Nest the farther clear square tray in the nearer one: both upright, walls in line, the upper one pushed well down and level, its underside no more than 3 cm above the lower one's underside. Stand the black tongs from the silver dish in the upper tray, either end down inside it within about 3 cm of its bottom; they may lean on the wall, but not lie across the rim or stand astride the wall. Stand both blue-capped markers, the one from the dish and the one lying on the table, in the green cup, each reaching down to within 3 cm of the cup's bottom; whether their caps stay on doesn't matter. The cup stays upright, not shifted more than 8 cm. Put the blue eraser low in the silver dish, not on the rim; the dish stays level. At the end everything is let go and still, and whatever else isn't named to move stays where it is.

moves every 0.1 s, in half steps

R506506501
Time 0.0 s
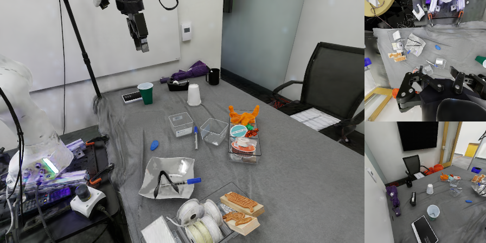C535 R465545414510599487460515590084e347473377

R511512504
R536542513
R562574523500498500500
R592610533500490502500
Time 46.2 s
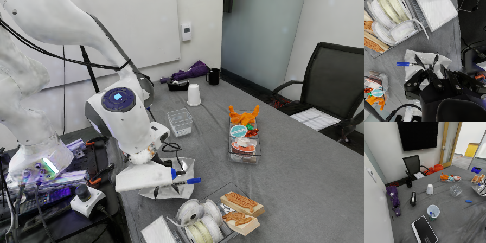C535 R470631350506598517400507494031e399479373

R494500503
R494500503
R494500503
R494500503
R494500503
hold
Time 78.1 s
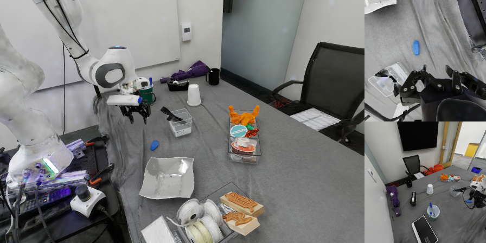C535 R442633435504600498403505522064e389475395

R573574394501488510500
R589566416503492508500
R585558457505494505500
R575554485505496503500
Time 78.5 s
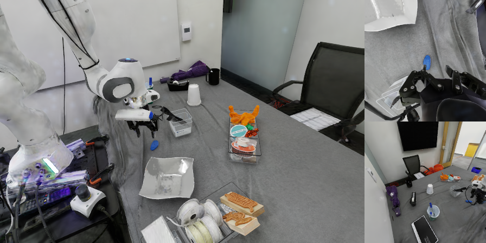C535 R451639420502600498402502520064e400479389

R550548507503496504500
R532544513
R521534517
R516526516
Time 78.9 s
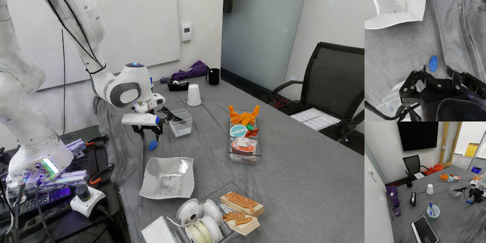C535 R455644419501600499402501519064e407482387

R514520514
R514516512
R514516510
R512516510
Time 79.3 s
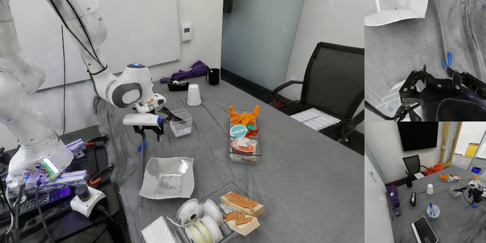C535 R456645420501600499401501517064e408483388

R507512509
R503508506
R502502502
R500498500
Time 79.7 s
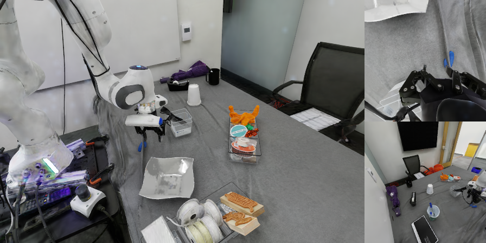C535 R457647421500600499402500518064e411485388

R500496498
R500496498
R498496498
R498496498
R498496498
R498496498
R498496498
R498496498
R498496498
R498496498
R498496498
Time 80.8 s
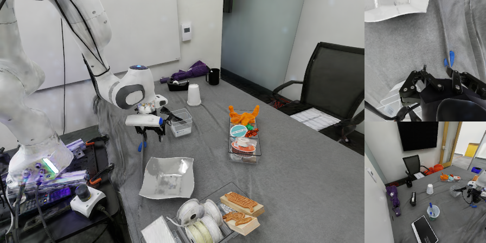C535 R458646421500600499402500518064e411485388

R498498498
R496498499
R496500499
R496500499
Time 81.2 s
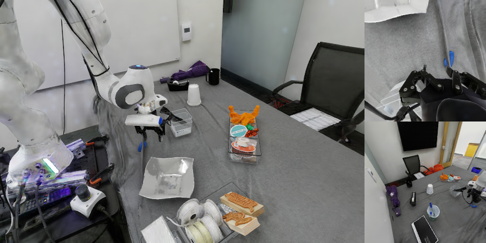C535 R457646421500600499402501518064e410485388

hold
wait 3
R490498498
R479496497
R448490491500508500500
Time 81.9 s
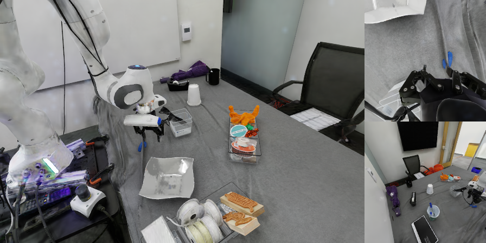C535 R455646421500600499402500518064e409484388

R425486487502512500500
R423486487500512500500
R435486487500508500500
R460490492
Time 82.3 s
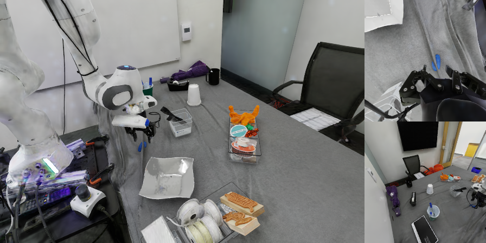C535 R445645419499600500403499523064e405481389

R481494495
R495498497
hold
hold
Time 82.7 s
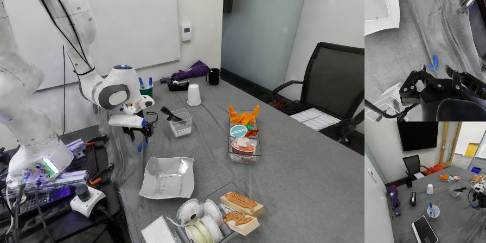C535 R443644419500600499403500524064e403480389

hold
hold
hold
R502508502
R504514501
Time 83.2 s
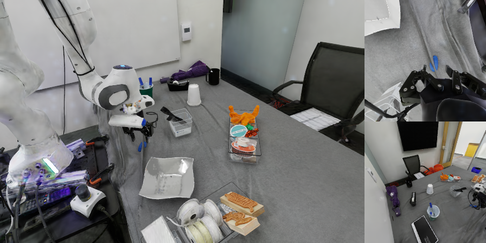C535 R444644418500600499403500524064e403481390

R507528503
R507542505
R507550507
R509552507
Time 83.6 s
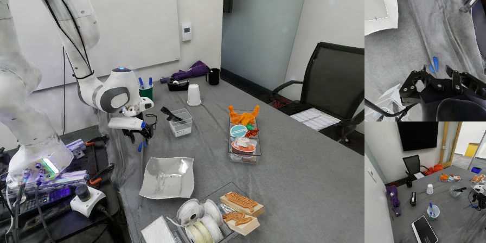C535 R443647418501600499403501524064e406482391

R509546507
R509540505
R509530505
R507522503
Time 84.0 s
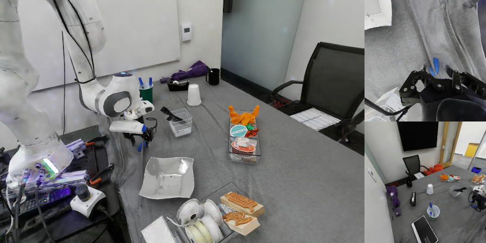C535 R443651418500600500403500524064e410485394

R509516505
R511514504
R511512504
R510512502
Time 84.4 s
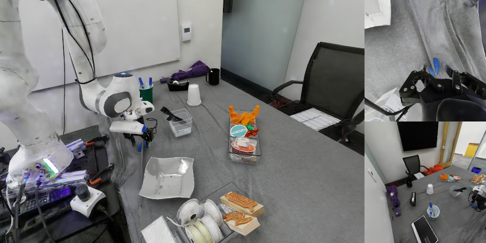C535 R443651418500600500403500524064e410485394

R508512503500500500460
R506510501500500500460
R502508502500500500460
R500504502500500500460
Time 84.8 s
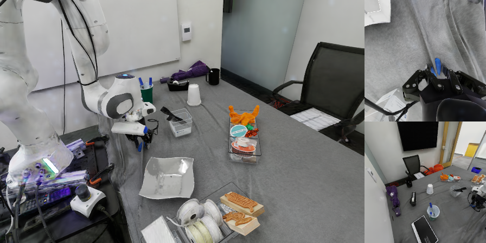C535 R444653419500600500403500524038e412487395

R500500502500500500460
R500498500500502500467
R500500498500502502471
R500500498500502502471
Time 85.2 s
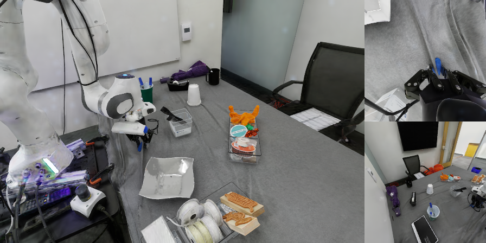C535 R444653419500600500403500524030e412487395

R500500498500500502471
hold
hold
hold
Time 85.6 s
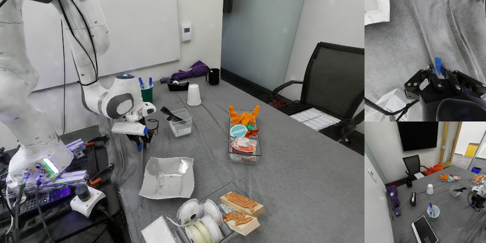C535 R444653419500600500403500525030e412487394

hold
R497488496
R499476496
R502450490
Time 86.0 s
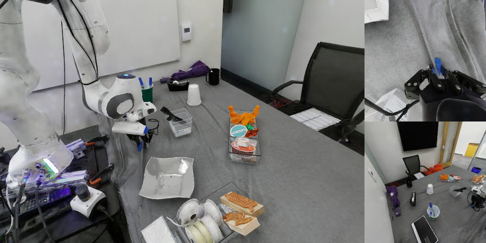C535 R444652420499600501403498525030e412486392

R509424480498500498490
R526400454497504496490
R532386427495508495490
R546392386493514495490
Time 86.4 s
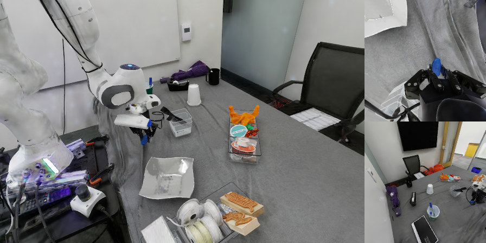C535 R449643419498600504404497528030e405481385

R556402356492520497490
R565422337490526498490
R574438331492528499490
R580458332494530499490
